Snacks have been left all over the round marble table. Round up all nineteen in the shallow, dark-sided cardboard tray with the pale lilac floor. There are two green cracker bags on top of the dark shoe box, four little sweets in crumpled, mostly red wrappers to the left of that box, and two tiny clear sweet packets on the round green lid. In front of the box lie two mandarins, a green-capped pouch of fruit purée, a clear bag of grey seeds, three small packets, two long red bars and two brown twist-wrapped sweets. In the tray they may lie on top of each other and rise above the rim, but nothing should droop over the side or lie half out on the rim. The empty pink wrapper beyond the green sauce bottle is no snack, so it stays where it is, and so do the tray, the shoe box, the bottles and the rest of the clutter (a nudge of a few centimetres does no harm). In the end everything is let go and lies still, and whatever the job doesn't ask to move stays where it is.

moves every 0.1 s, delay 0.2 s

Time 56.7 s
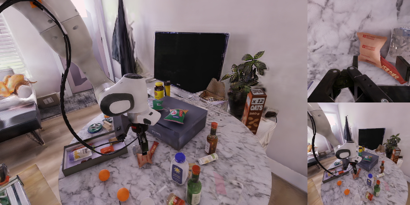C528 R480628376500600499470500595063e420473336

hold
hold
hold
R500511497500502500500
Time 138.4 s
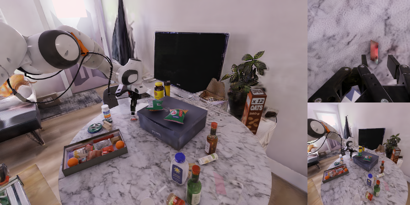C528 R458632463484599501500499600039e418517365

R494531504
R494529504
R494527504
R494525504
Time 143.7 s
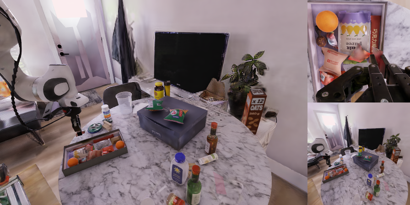C528 R394622395499600496453503588012e390466332

R497537505504499499490
R501530513503500499490
R503524517
R503515520503499500490
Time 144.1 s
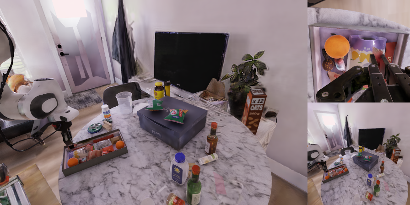C528 R390633388501600497450503587012e387469336

R501509522503499501490
R501505521503499501490
R501503521503499501490
R501502520503499501490
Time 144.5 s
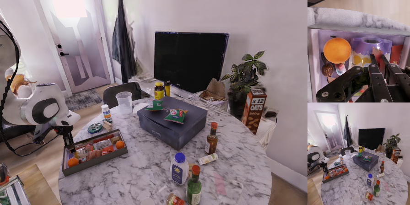C528 R390636388501600497451503587012e387471340

R500503519503499501490
R500503516503499500514
R501504511502499500513
R501503505501499500513
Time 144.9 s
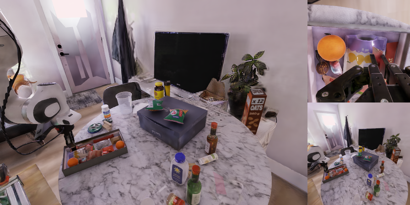C528 R390636391500600499451501587012e387472341

R500502501500499500505
hold
hold
R500498499
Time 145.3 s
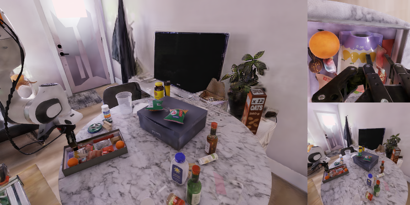C528 R390637393500600499450501586025e387473342

R500498499
R500498499
R500498499
R500498499
R500498499
R500498499
R500498499
R500498499
R500487499
R500476499
R501462512500506500500
R501451522499511500500
R501456545498520500500
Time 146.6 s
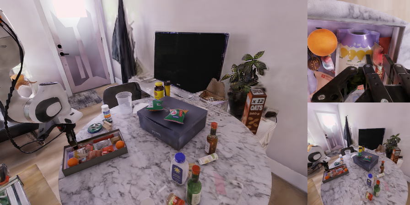C528 R391634395500600501450499587025e387471340

R501466565498528500500
R503482579497533500500
R505497586497536499500
R506512585496534499506
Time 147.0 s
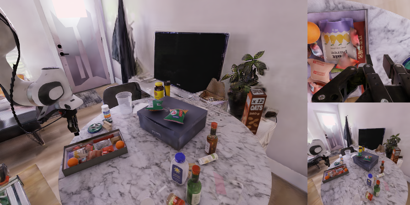C528 R391620411499600503470497595025e387469336

R505523583496532498506
R503532566496524498505
R501536550496518498500
R500530530496511498500
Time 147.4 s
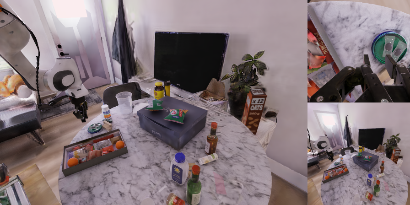C528 R393619434498600503500497600031e384476344

R500522516496507498500
R501513508496505499500
R501507504497505499500
R501504502497504499500
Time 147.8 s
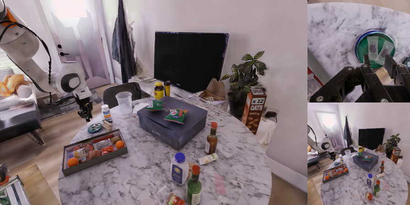C528 R393626441500600502506498600031e382484351

R500505501497504499500
R500505500497503499500
R500505501
R500504500
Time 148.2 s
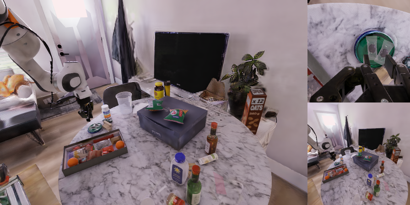C528 R393626441500600500509500600031e382485352

R500502500
hold
hold
hold
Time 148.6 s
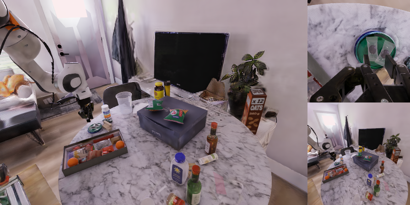C528 R393627441501600499510501600031e381486353

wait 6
R497508499500495501495
R495516499500490501495
R495527499501486501495
R497536500501484500500
R501536504502487500500
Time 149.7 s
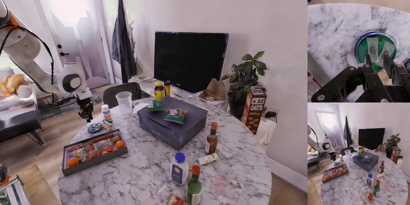C528 R392629441500600498505502600026e381487354

R503534507502491500500
R503527509503494500500
R503521510503496501500
R502516510504497501500
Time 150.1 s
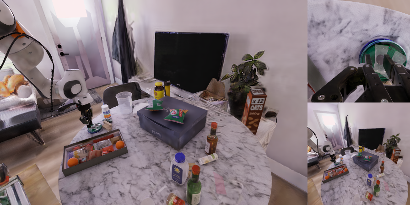C528 R392637439501600496496504600026e381491357

R501513510504497501500
R501511509503497501500
R501511508503497501500
R501511507503497501500
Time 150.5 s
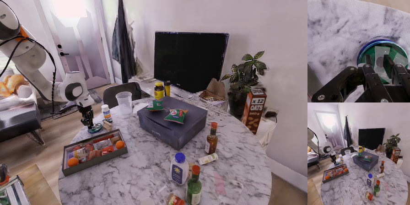C528 R392639440501600497496503600026e381493358

R501510506503497501500
R501510506503497501500
R501510506503498501500
R501509504
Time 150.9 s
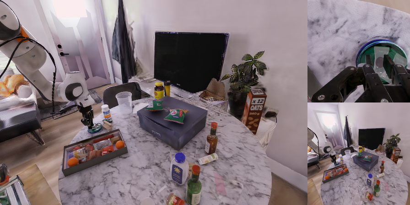C528 R392640440501600498495502600026e382494358

R501508502
R500506500
R499501502
R498496503
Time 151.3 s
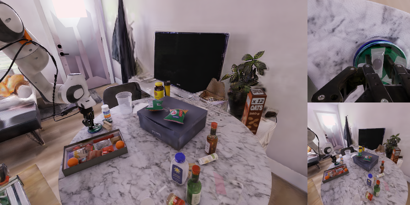C528 R393643441500600499494501600026e382495359

R498495502
R499496501
R499497499
R499497499
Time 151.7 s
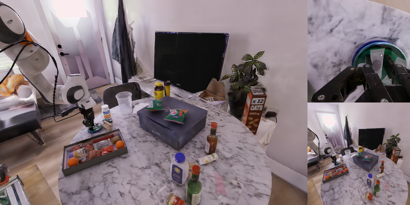C528 R393643442500600500494500600026e383496360

R500497498
R500497498
R500497498
R500497498
R500498498499500500474
R500498498499500500474
R500498498499500500477
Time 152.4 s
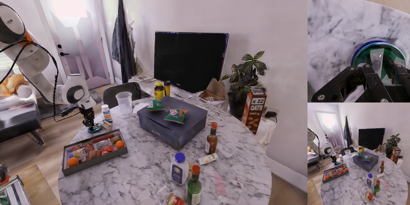C528 R392642442500600500494500600024e383495360

R500499498499500500483
R500499497499500500483
R500499497499500500483
R500500497
R500500497
R500500498
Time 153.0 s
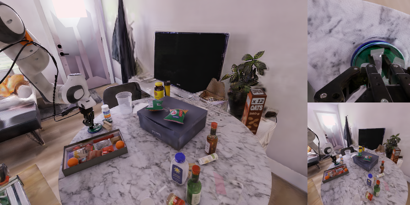C528 R392642442500600500494500600018e383495360

hold
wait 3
R501488499
R500477499
R501456495500498500490
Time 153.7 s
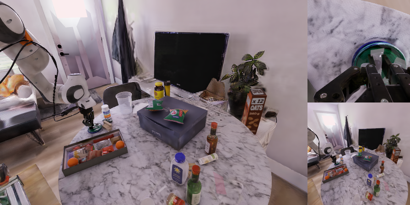C528 R392642442500600500494500600018e382494359

R501440490500495500490
R505434470500491499490
R510433450500488499490
R514449427500484499490
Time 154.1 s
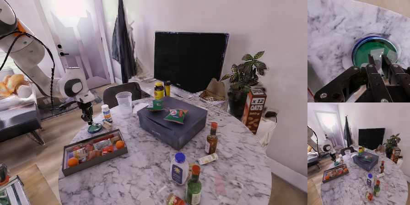C528 R393628441500600500491500600018e383486353

R516463412500482500490
R518479405500481500490
R518488406502480499490
R518495408504480499490
